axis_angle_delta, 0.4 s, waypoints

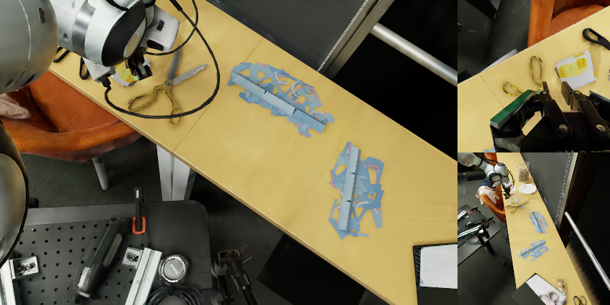R 617 -105 138, 8 6 -99, 87 47 10, 29. Camera 156 -197 852, 34 -16 -93, -5 -99 15

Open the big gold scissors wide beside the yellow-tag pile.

done
